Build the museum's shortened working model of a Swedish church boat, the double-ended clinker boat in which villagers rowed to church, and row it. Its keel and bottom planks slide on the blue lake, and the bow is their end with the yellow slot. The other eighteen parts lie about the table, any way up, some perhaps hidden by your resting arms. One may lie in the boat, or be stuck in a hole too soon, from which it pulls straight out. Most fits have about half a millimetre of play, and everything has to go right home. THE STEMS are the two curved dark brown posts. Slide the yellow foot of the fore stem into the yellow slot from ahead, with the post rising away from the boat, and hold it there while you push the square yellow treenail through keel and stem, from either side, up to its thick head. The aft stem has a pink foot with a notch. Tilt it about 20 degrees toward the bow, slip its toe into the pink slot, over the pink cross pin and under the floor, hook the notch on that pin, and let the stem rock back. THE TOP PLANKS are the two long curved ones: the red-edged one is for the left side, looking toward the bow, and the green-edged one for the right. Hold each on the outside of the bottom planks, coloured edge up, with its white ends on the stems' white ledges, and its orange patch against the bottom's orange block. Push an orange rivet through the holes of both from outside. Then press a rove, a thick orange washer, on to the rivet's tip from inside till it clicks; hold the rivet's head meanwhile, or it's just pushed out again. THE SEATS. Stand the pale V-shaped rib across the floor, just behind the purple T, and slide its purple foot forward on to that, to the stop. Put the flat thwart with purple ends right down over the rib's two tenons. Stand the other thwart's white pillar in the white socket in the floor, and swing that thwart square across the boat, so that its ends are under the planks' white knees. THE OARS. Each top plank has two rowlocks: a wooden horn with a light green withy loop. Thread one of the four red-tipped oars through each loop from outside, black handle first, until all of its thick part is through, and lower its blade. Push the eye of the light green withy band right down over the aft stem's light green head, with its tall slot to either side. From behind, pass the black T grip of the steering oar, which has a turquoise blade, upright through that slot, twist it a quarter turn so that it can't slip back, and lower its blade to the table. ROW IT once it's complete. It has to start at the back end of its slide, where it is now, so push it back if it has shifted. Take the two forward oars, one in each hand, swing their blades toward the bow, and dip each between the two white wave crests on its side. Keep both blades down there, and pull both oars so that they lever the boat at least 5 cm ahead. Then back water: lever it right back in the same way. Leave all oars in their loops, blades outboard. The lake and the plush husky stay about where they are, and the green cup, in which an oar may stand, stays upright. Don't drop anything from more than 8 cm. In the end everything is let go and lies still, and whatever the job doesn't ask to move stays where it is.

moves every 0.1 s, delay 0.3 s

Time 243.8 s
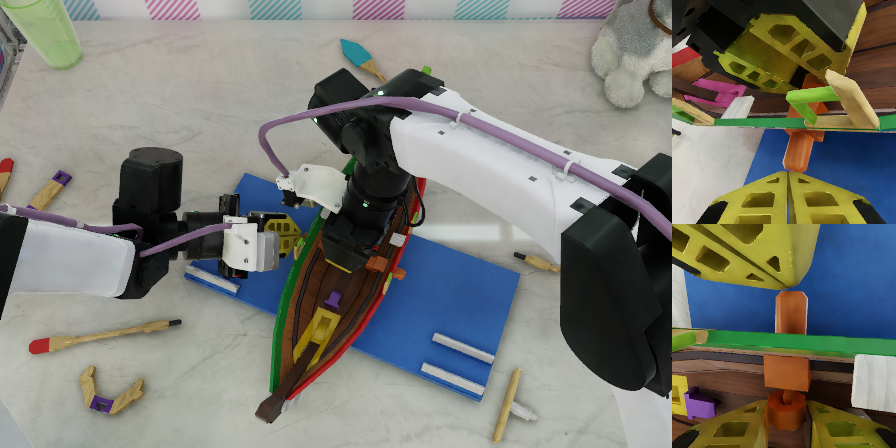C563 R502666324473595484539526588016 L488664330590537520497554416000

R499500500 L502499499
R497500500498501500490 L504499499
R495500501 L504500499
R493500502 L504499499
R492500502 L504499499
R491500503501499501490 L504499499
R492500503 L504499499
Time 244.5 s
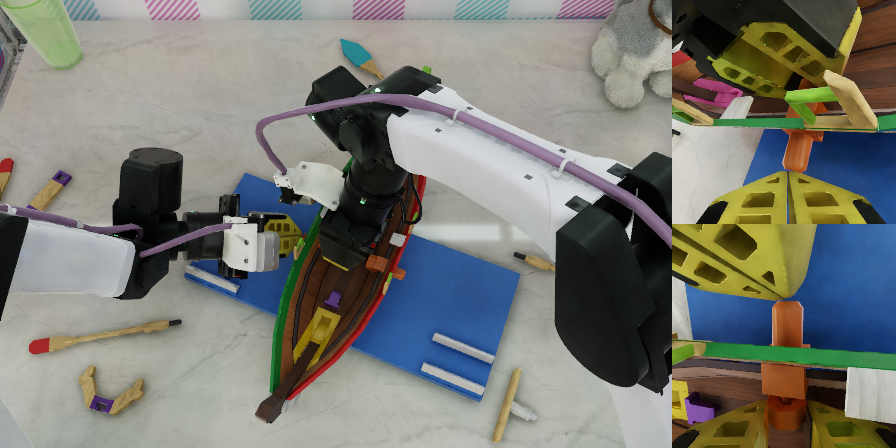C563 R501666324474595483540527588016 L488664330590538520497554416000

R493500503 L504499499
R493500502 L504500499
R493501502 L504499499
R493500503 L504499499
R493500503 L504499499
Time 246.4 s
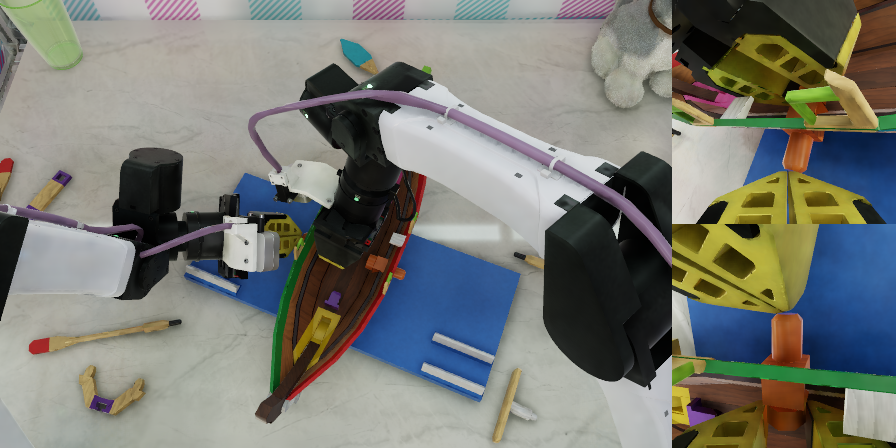C563 R500666325474595482540527588023 L488664330590537521497554416000

R504501499
R504501499
R504501499
R504501499
R504501499
R504501499
R504501499 L500499502
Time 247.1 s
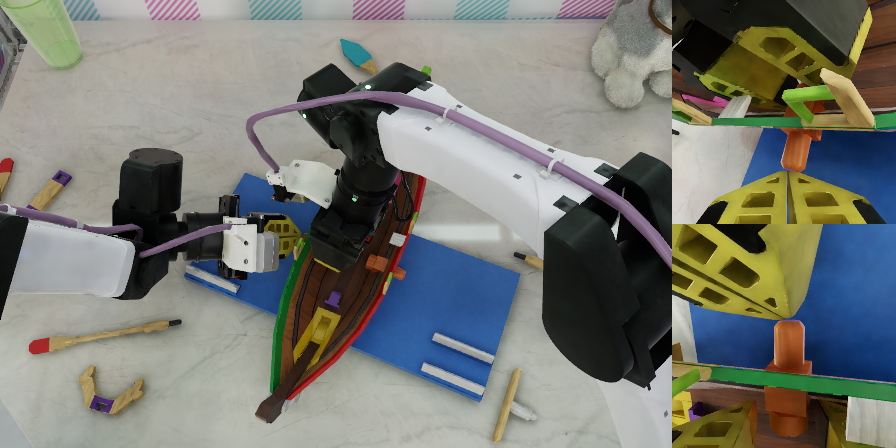C563 R499666325474595482540527588029 L488664330590538520497553415000

R504501499 L500499502
R504501499 L500499502
R504501499 L500499502
R504500499 L500499502
R504501499 L500499502
R504501499 L500498502
R504501499 L500498502
R504501499 L500498502
R504501500 L500498502
R504501499 L500498502
R504501499 L500498502
R504501499 L500498502
R504501499 L500498502
R504501499 L500499502
R504500499
R504501499
R504501499
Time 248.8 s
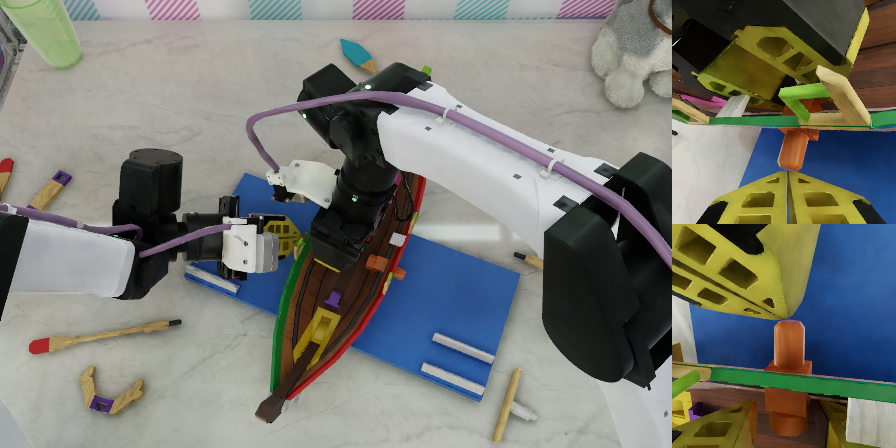C563 R499666325474595482540527588029 L488664330591538520496553415000

R504501499
R507495499 L490498495498500501500
R510489499498500499500 L479497490496500501500
R512483500 L471497486487494503500
R513479500 L467495484480488505500
R515480499498500498500 L466496476471482507536
R516481499498500499500 L463503470463476509536
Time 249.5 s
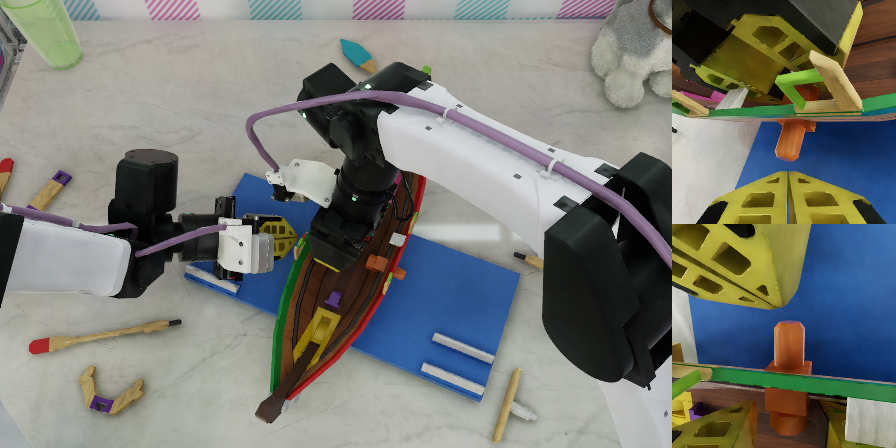C563 R499665325474595483540527588029 L485664330590538520497552415000

R516484498 L459509465458470510523
R516487497 L456513461456468511500
R516488496498500498500 L456515458456466511500
R516489496498500498500 L456516457456466511500
R516489496498500498500 L456518454457465511500
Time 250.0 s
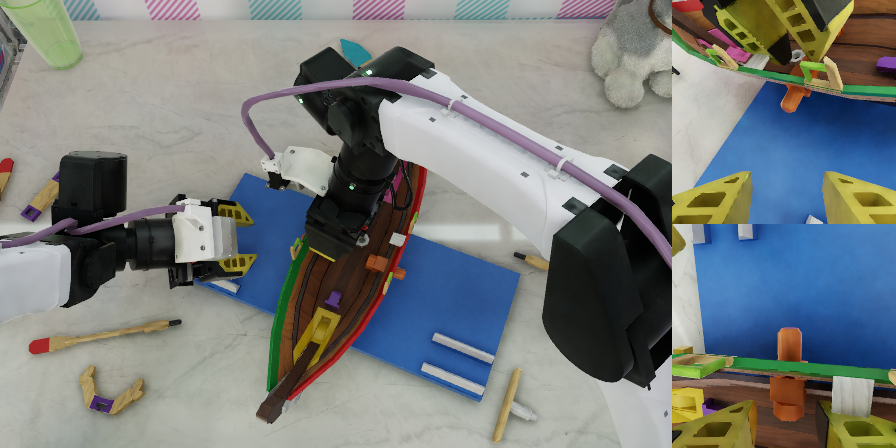C563 R498661326472595485539526588029 L473659325582549528515529405036

R516489496498500498500 L456519453458464511500
R515489496497501498500 L456519451459463511500
R513489495498501498500 L457518450460462511500
R509490494 L457518450461462512500
R505492495 L457518450462461512500
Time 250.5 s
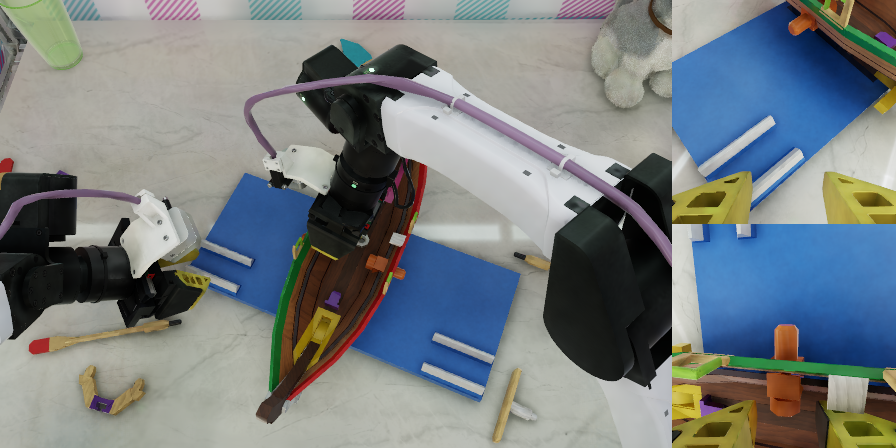C563 R499661327473595484539526589029 L458658315565569533549495413036

R503497496 L456517451464460513500
R502503497 L456514452467460514500
R501506498 L457512454470460515500
R500506498 L457511456471459516500
R500506499 L458512457473459516500
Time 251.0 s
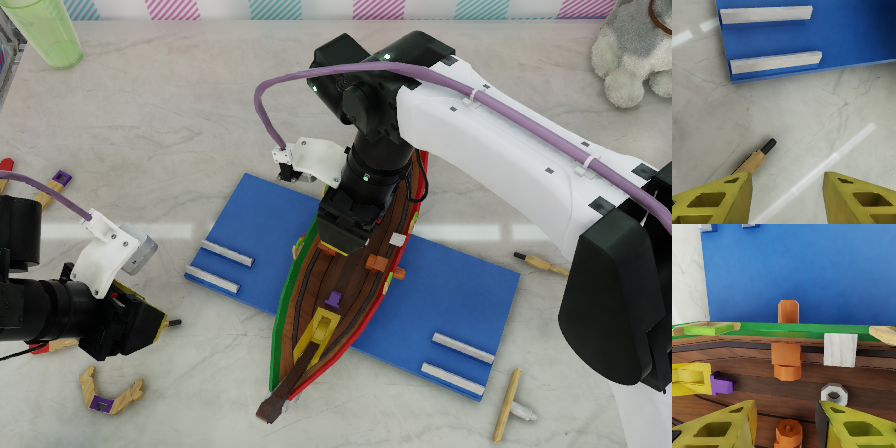C563 R502657326473595484539526588029 L444661304543586527582475449036

R500506499 L458513459474458517500
R500505499 L463513463478461517500
R500505499 L467515466480464517500
R500504500 L475517470482470515500
R500504500 L481519471483476514500
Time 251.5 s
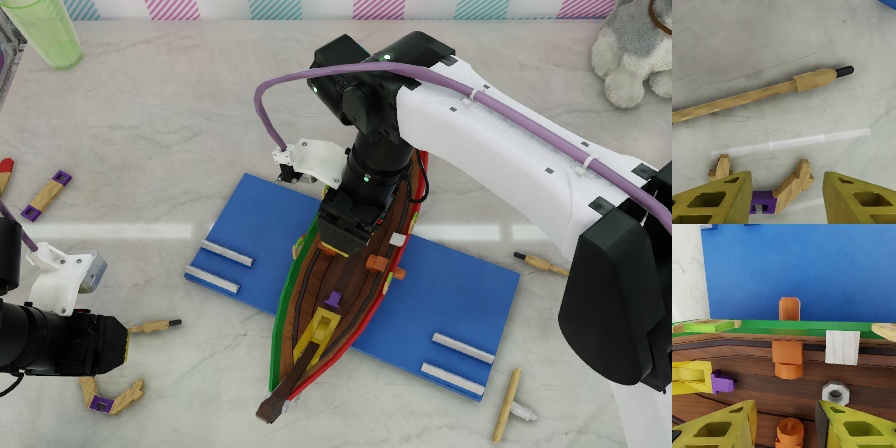C563 R502657326473595484539526588029 L431665294519597516598481498036

R500503501 L487518473484484511500
R500503501 L491515476487490509500
R499502501 L491510480490494508500
R499502501 L492508482493496507500
R499502501 L492506484494497507500
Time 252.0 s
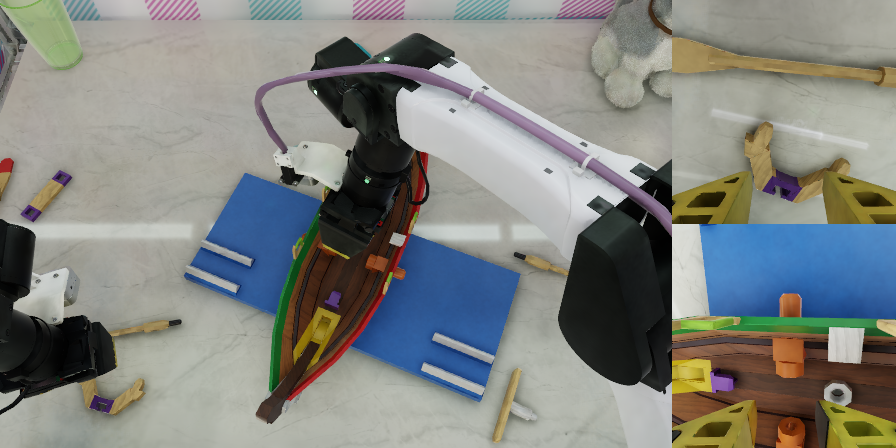C563 R502658325474595483539527588029 L426669290507600505596492528036

R500502502 L492505484494498506500
R499502502 L492504485494498506500
R499502501 L492504485494499506500
R499502501 L493504486495499505500
R499502501 L495502488495499504500
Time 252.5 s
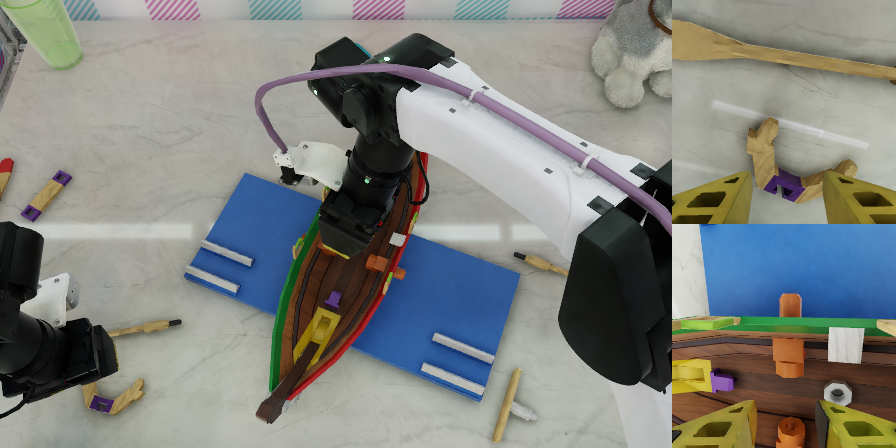C563 R502658325474595483539527588029 L426670289505600503595494531036

R500502502 L497500491497500502500
R499502501 L499499494
R499501501 L500499497
R499500501
hold
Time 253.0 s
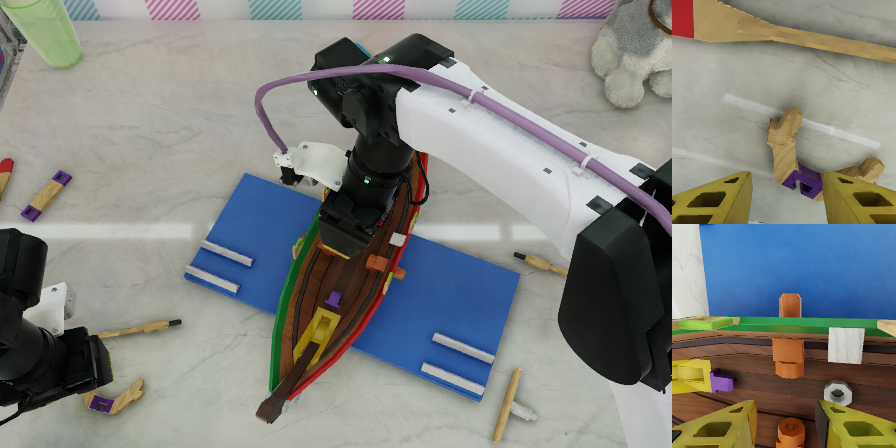C563 R502658325474595483539527588029 L424672286500600499594500533036

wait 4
L500506503501500500500
L500511505503500500500
L500515508504500501500
L499513513505499501500
L499511513504500501500
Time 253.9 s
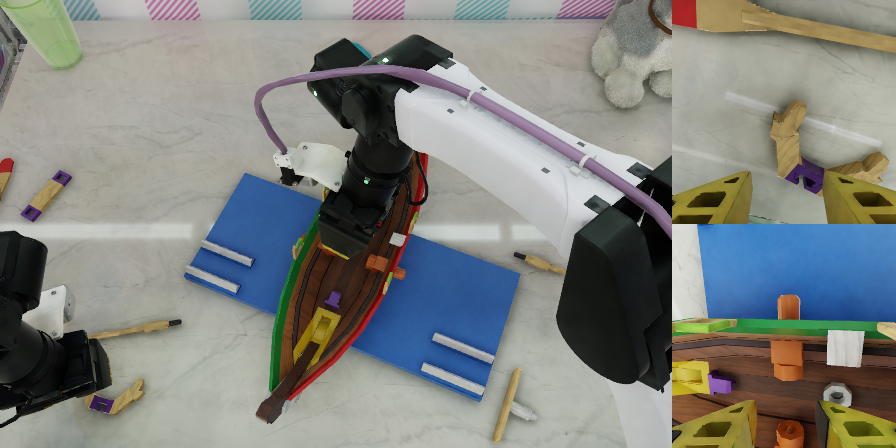C563 R502658325474595483539527588029 L424672284500600498594501533036

L499509510503500501500
L500510505501500500500
L500510503
L500510503500500500500
L500507504
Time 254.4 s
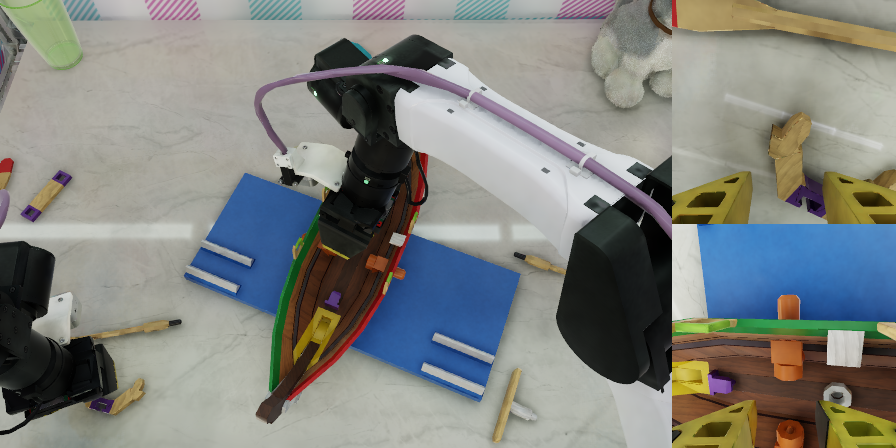C563 R502658325474595483539527588029 L424676284500600499595501533036

L500504506
L500503507
L500503507
L500503506
L500502506
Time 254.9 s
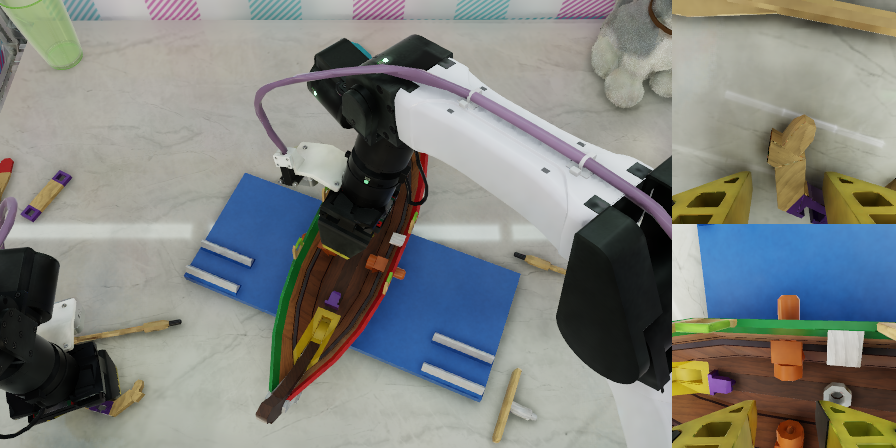C563 R502658326474595483539527588029 L424678283500600497595501533036

L500502505
L500501504
L500501502
hold
hold
L500500501500499500465
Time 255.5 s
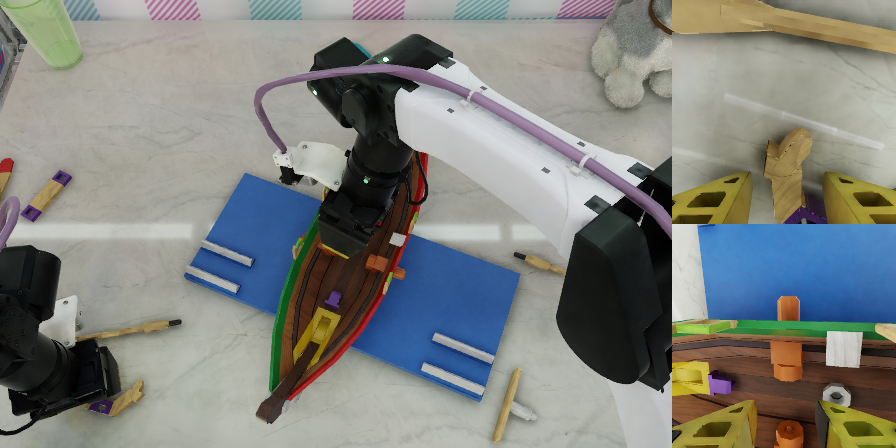C563 R502658326473595483539527588029 L424679285500600498595501532036

L500500501500499500465
L501500501500500500486
L501500500500500500487
L501500500500500499487
L501500500500499499487
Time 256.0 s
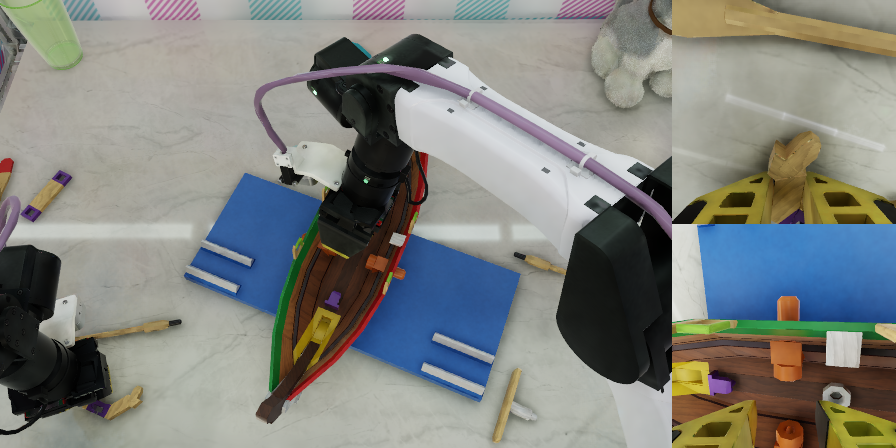C563 R502658326474595483539527588029 L424679285499600498595501533014

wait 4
R502488500500500504500 L499488495498500500490
R503475501501500508500 L499477490496499501490
R509452503504500515500 L503463500505504505490
R515429506507500522500 L507451514516508510490
R520407509512500528500 L520441529526514513490
R522399508515499531500 L528435538530515514490
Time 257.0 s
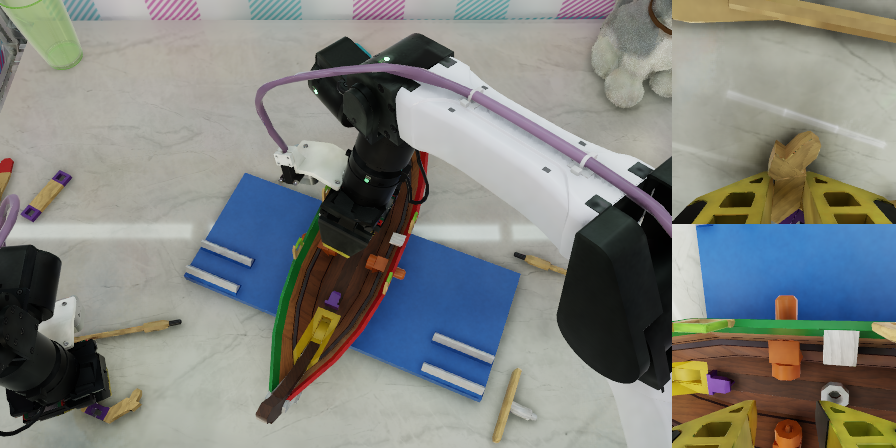C563 R502658326473595483540527588029 L424677284499600497595502533014

R520404508517497531500 L536433545531515512490
R517413510519496530500 L539431551533513511490
R509430512520496527500 L542431553534512509490
R501439514522496526500 L545431556536512507490
R493462504517496520500 L549428559538511504490
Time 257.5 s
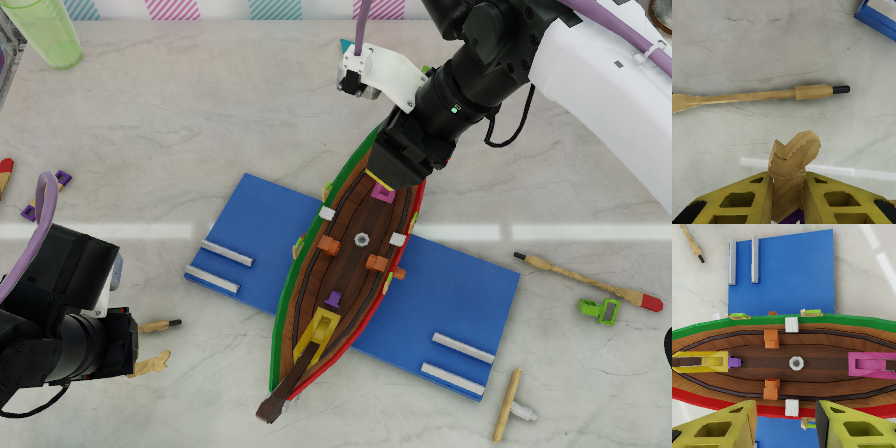C563 R512627334447585502538522590029 L439656296493595532600505506014

R489481496511495514500 L552425561539511501490
R489489493507496510500 L556420562541512499490
R491487495506496508500 L558417562542512497490
R494482495506497508500 L559414561543512494490
R494480494505497507500 L561410560544511491490
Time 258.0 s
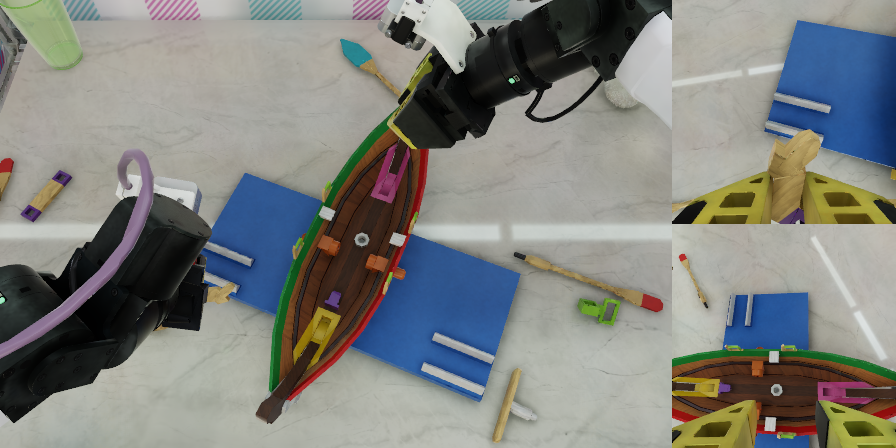C563 R515615338433572515535514593029 L458639310498580561598512487014

R495481492505497507500 L560410557545511488490
R495482492504497507500 L560410554545511485490
R496484492504497506500 L550422546542509483490
R497488495503498504500 L542432538538508482490
R498496498 L526456526528506486490
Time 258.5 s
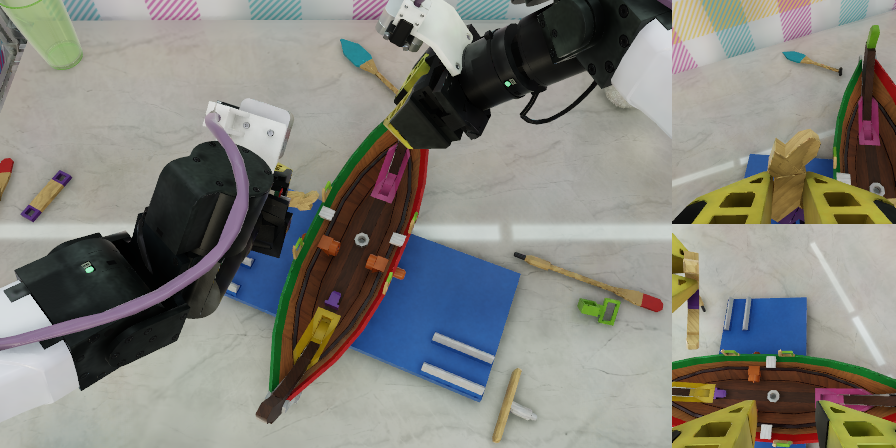C563 R514616339431570516534512593029 L484620331518547587595515472014

R499502499 L513480516519504491490
R500504500 L505488507512503494490
R500504500 L501485505509502496490
R500502500 L500478505509501495490
R500502500 L499477505508501495490
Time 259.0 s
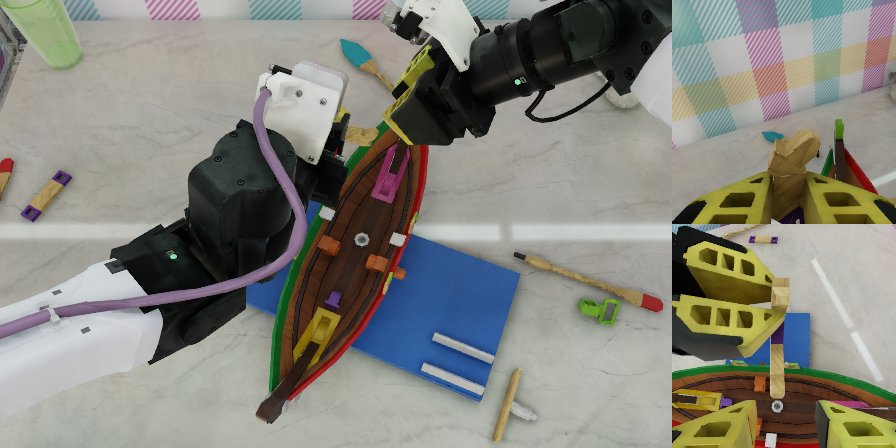C563 R513611337427566517532510594029 L497614341528520594594513469014

R500502500 L499480504507501496490
R500502500 L498482504506500497490
R500502500 L499485503505500498490
R500502501 L500488502504500498490
R501502501 L500491501503500498490
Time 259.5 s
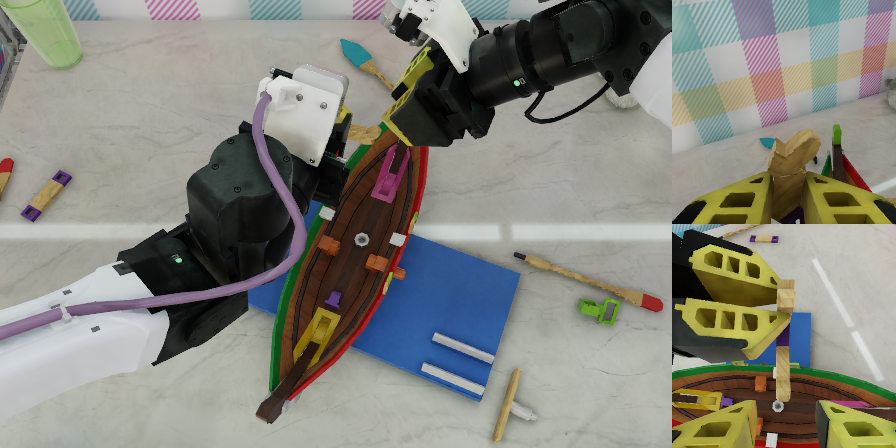C563 R513612337427566517531511594029 L498613342530516594594512468014

R501502501 L500494501
R501502501 L500496500
R501502501
R501502501
R501502501
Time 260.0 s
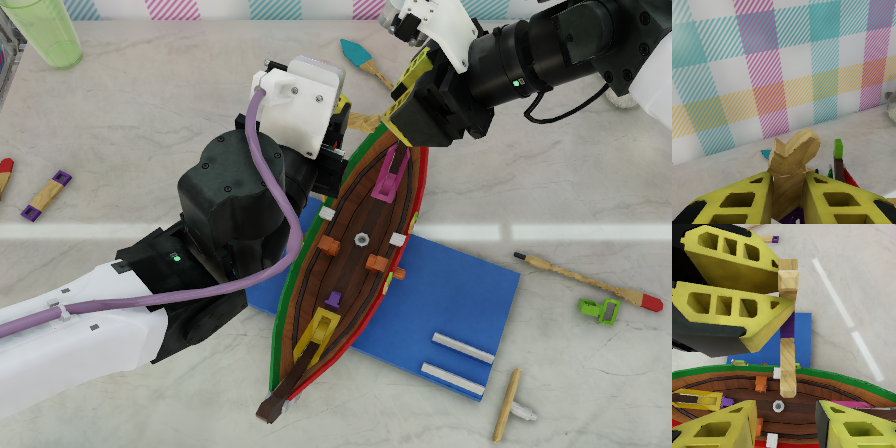C563 R513612337427566517531511594029 L498610342530511595594512469014

R501502501
R501502501
R500502501
R501502501
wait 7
R495505503
R492508504
R490509506
R488507506
R490503506
R491502505
R491503504
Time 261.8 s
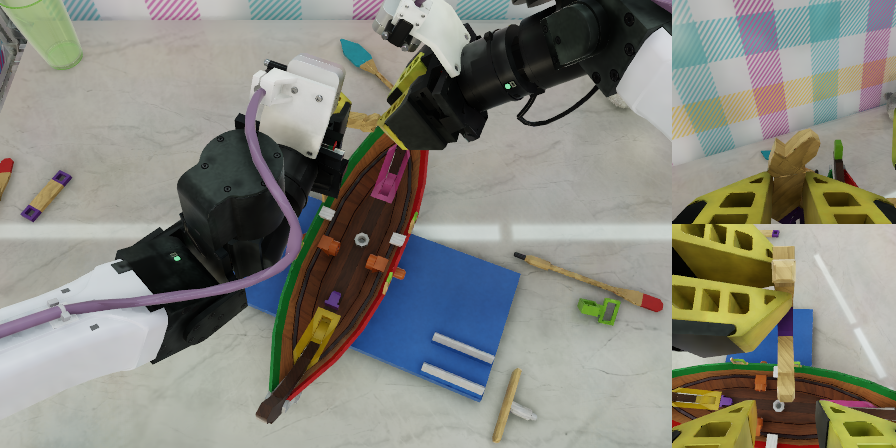C563 R512614338428568515531512594029 L498609343530511595594512469014

R491505503
R490507502500500500500
R492504502
R494502503
R495499503
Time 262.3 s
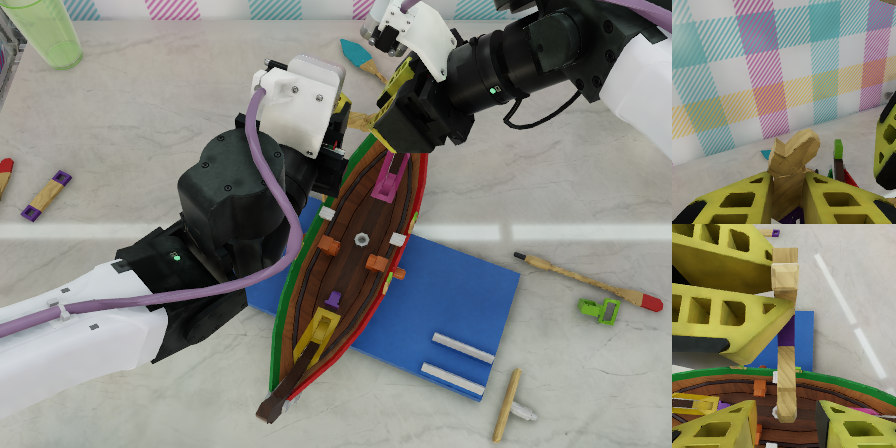C563 R510616338428568515531512594029 L498609343530511595594512469014

R496497503
R496497503
R496497503
R496497503
R497498502
R498499502
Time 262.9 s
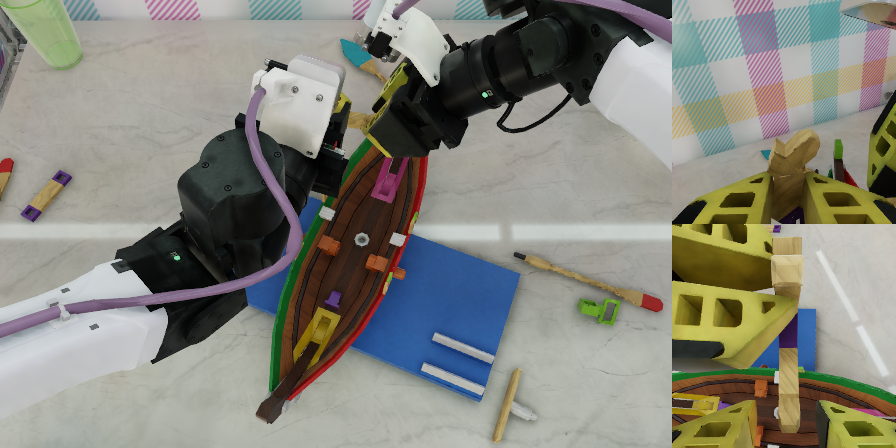C563 R509618338428568515531512594029 L498609343530511595594512469014

R499499501
hold
hold
hold
R500500500500500500470
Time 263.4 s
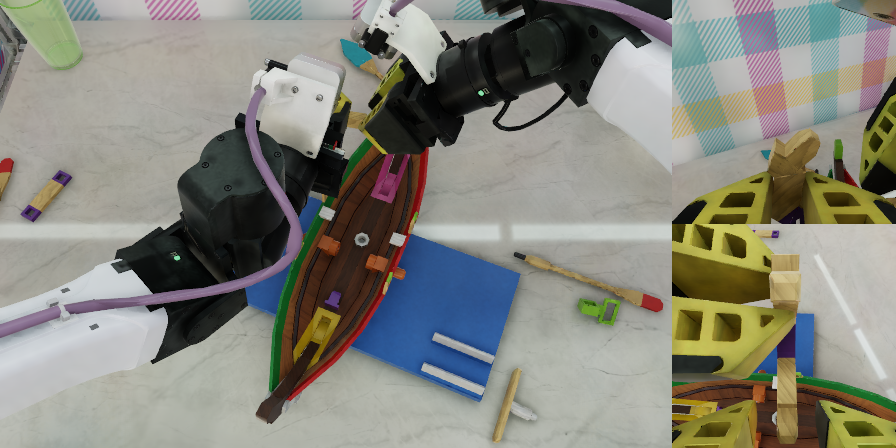C563 R508617339428567516531511594029 L498609343530511595594512469014

R500500500500500500470
R500500500500500500489
R500500500500500500492
R500500500500500500492
R500500500500500500492
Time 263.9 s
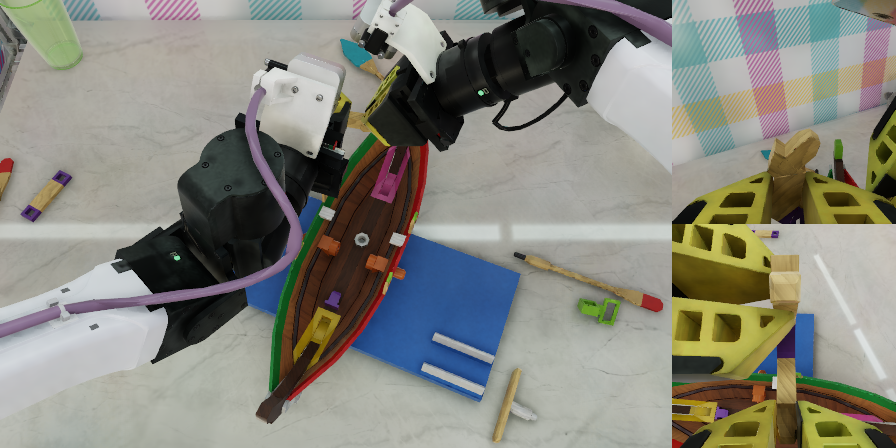C563 R508617339428567516531511594009 L498609343530511595594512469014

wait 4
L500500500500500500514
L500500500500500500513
L500500500500500500511
hold
hold
hold
L498501495
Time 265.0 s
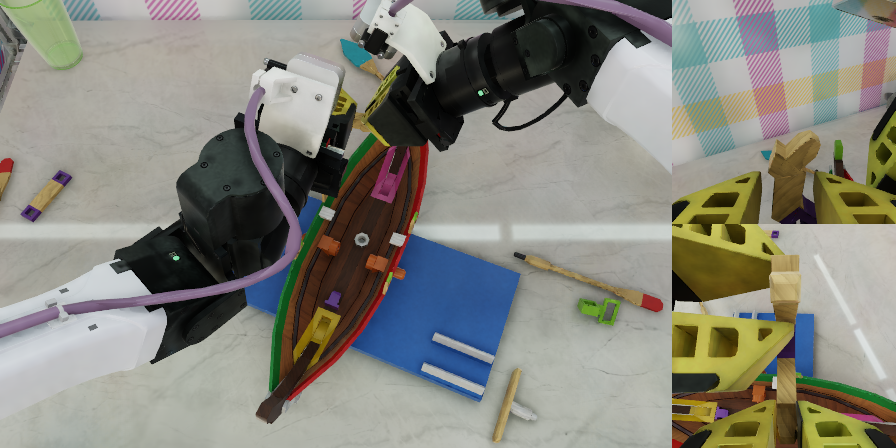C563 R508617339428567516531511594009 L498609342530511595594512469026

L497501490
L497502489
L496507488
L496514488497499503500
L495517488496499504500
L495519490496499504500
L495520490496499504500
L495521490496499504500
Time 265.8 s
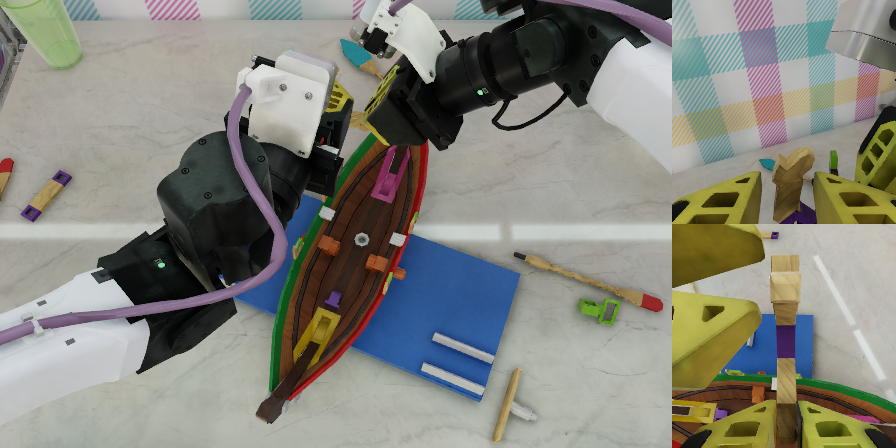C563 R508617339428567516531511594009 L497604340531507595594510468026

L496521489496499504500
L496520492496499504500
L496520495496498504500
L497521497496498504500
L497521497496498504500
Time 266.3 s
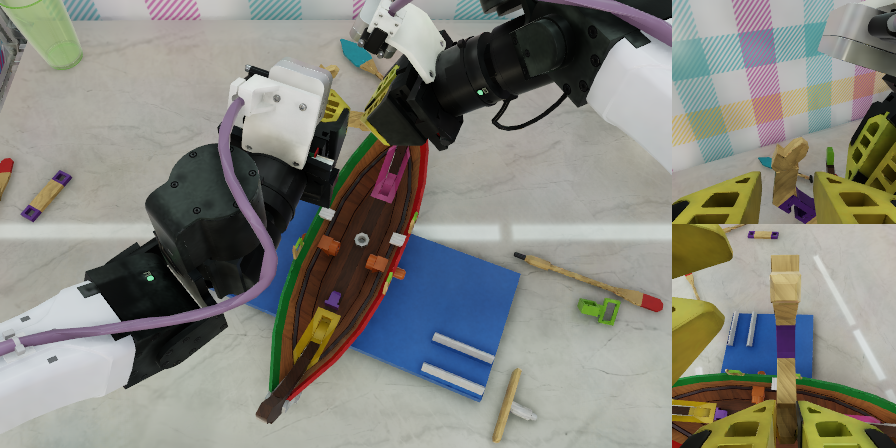C563 R508617339428567516531511594009 L496603337532507594594510467026

L497521497496498504500
L497521497496498504500
L498518497497499503500
L499511499
L499505500
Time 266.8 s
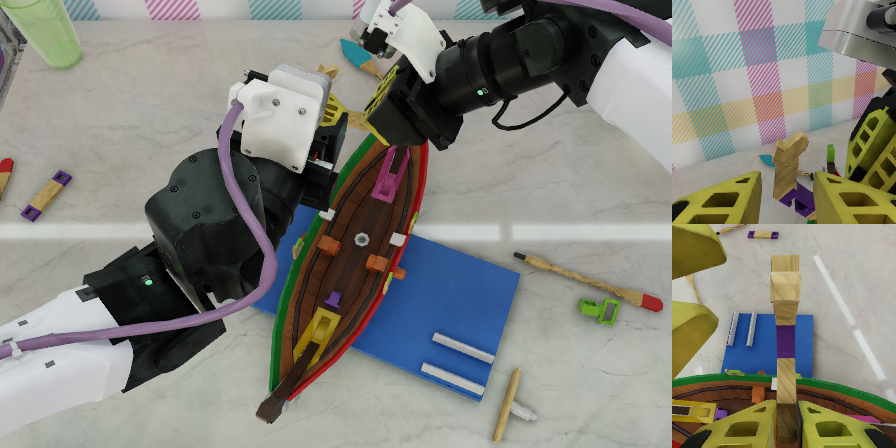C563 R508617339428567516531511594009 L496605336532508595594510468026

hold
hold
R503504496498500498491 L488514490489497509500
R506507494496501497491 L475527480478495519500
R510505488491503489491 L454526469470493523500
R513502483488505482491 L437517463466491522500
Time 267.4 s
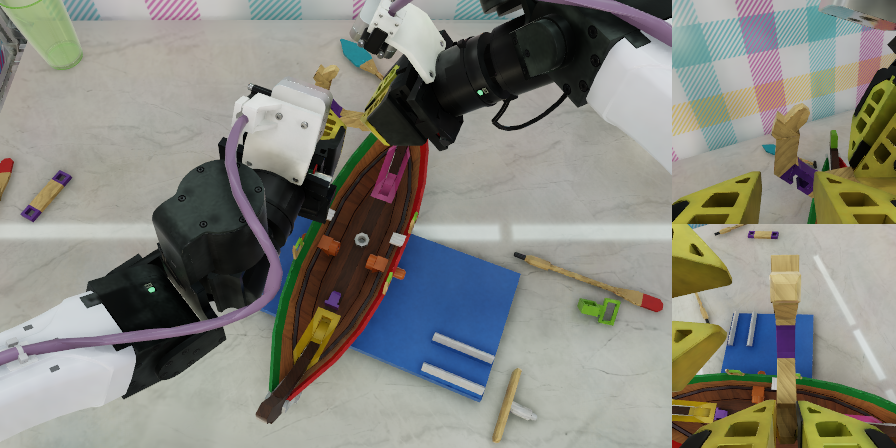C563 R508617339428567516531511594009 L495609335530512595594513468026

R511509475487506474491 L426514462464490517500
R509519465487507468491 L421520461461490514500
R507542456488506463491 L422530463458491510500
R507556455490505460491 L429534461457493506500
R508564460494504461491 L434535463457492500500
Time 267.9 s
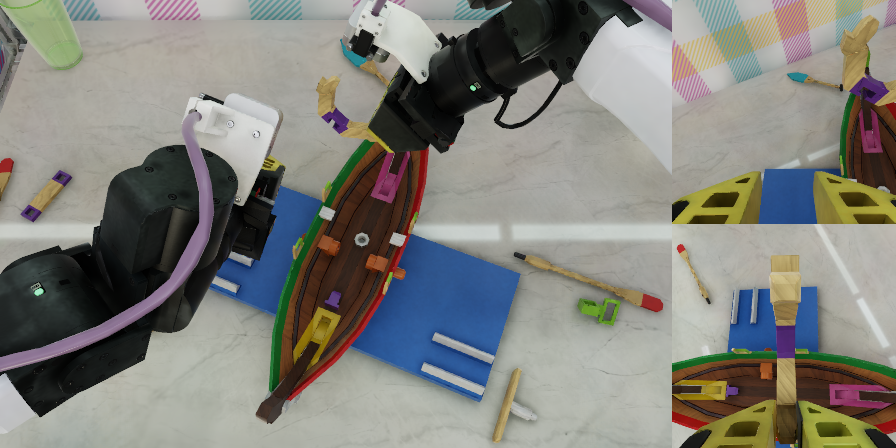C563 R509618335440579511537515592009 L477612325516546587593523471026

R509569463496502463491 L438533464458492496500
R511564472498501469491 L444532471461490492500
R510555480500500474491 L451533477464490489500
R509538490501500482491 L466533485469491489500
R506527495501500488491 L476528490475493488500
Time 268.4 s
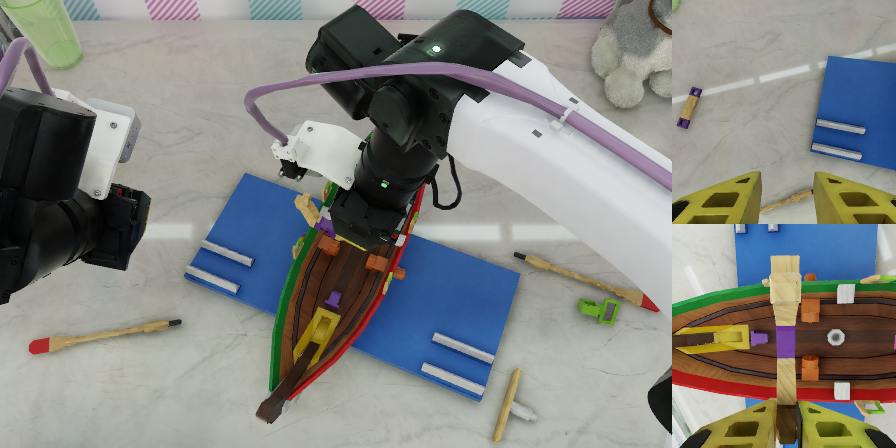C563 R505639316479598500541508591009 L444622318496581558597517484026

R505515499501500493491 L490519496483496490500
R505508501501500496491 L497512500488498492500
R505505501501500497491 L502505500493500494500
R505505500501500497491 L504500499495501495500
R505505500501500497491 L504497498497501495500
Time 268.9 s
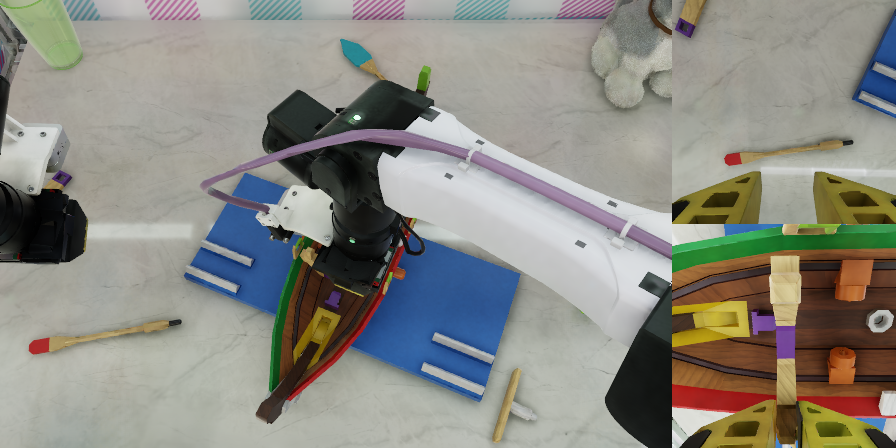C563 R506652311497600498540503591009 L427634315494596528600506499026

R505505499500500497491 L504497498497501496500
R504503499 L504497499497501496500
R502502500 L504497499497502496500
R502502499 L503498498497501496500
R501502499 L502500497498501498500
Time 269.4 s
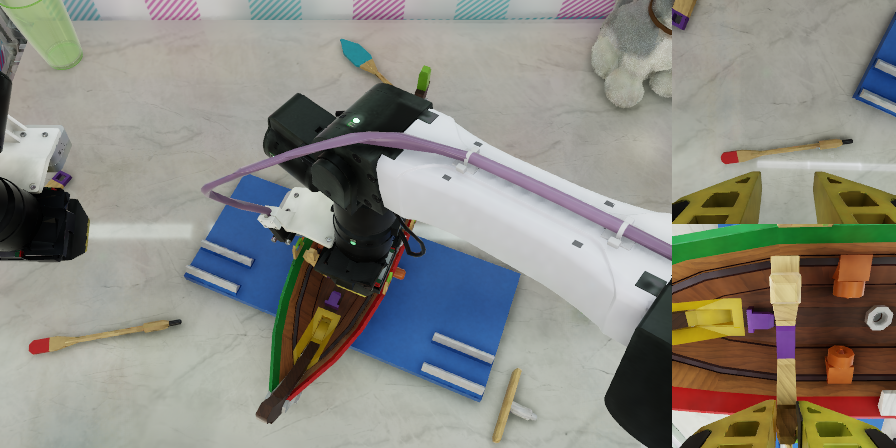C563 R507652312498600498540502591009 L427636316495597525600505500026

L502501498
hold
hold
hold
hold
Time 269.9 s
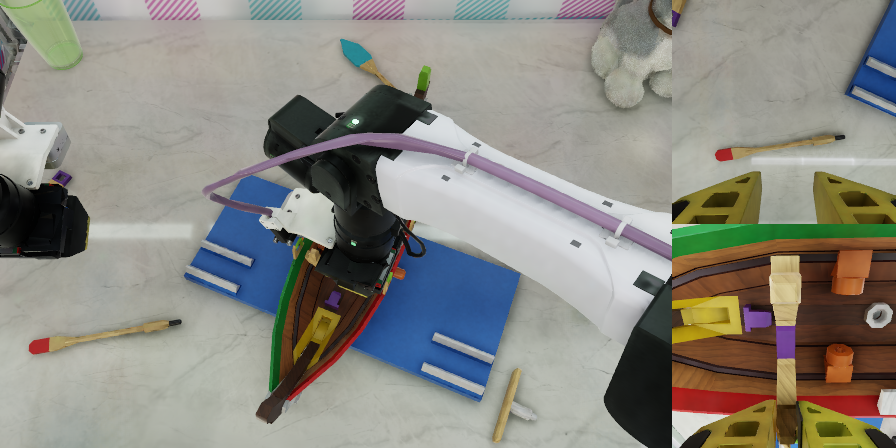C563 R508653312499600499541501591009 L428635316499597523600502500026

hold
R501500499499500496491
R502500498497501493491
R500502500498501495491
R498501501
R499497501501500500491
R499499501
R499502501
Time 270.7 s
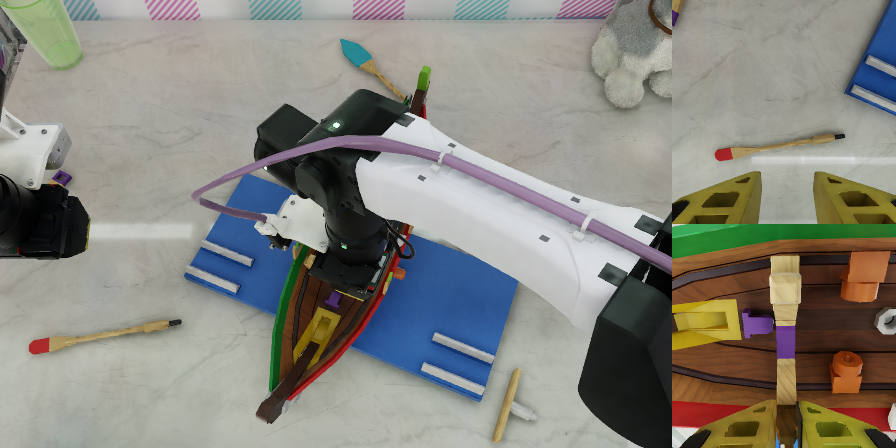C563 R507656311504600496541502591009 L428635315499597523600501499026

R499503501
R500505500
R501506500500500500491
R501505500
R500502501
R499501501
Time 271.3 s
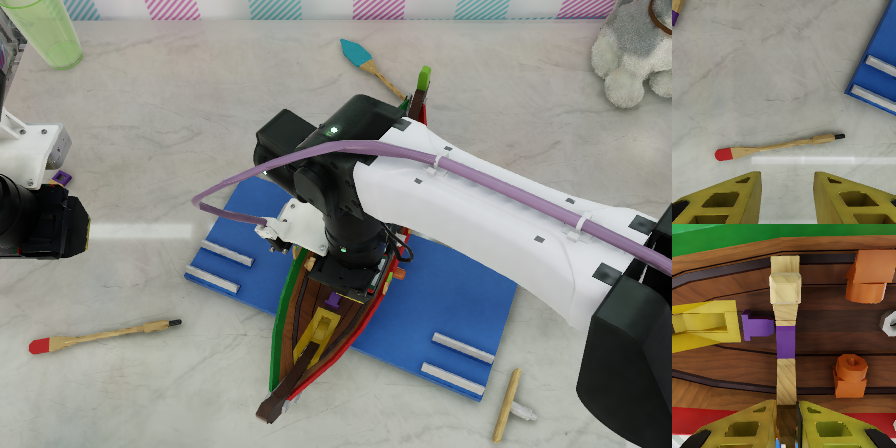C563 R507657311505600496541502591009 L428635315499597523600501499026

hold
hold
hold
hold
hold
hold
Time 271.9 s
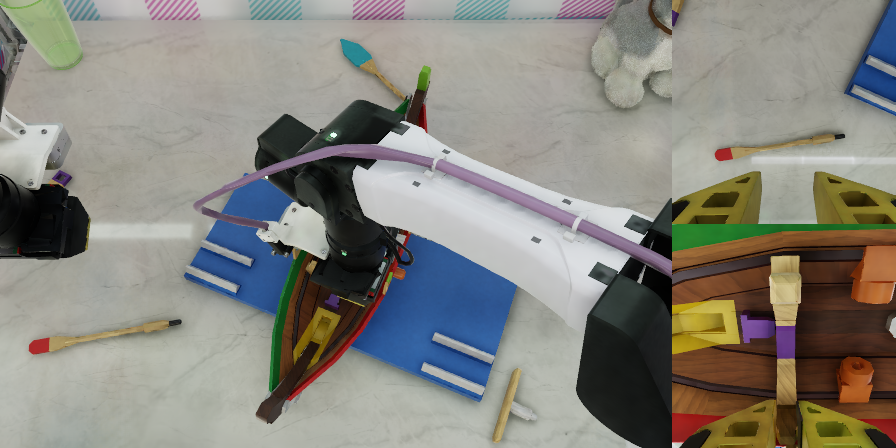C563 R507658311505600496541502591009 L428635315499597523600501499026

hold
R500498501
R500497501
R500497501
R500497501
R500497501
R500497501
R500497501
R500497501
R500497501
R500497501
R500498501
R500497501
R500498501
R500498500
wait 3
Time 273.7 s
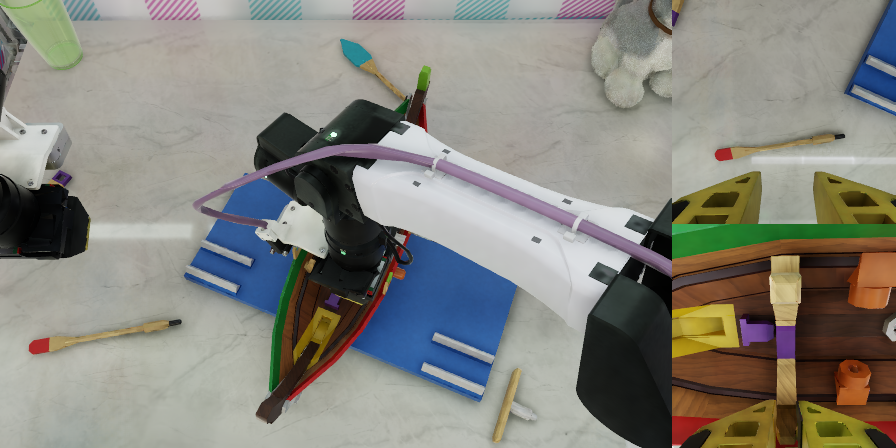C563 R507658311504600496541502591009 L428635315499597523600501499026

R500501500
R499503501
R500504500
R500506499
R500506499
R500506499
R501506499
R501506500
R500506500
R499504500
R499502501
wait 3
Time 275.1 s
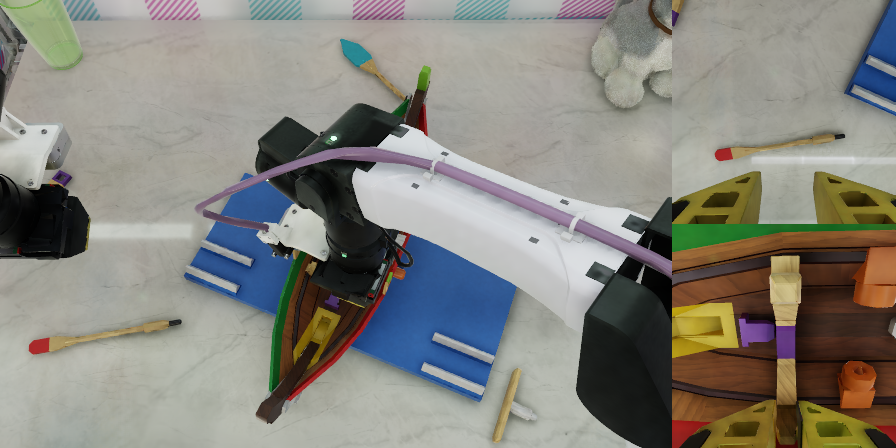C563 R507659311505600496541502591009 L428635315499597523600501499026

hold
R500500500
R499500500500500501521
R499500501500500501521
R492503503501500502516
R486504505502500504500
R487504505502500503500
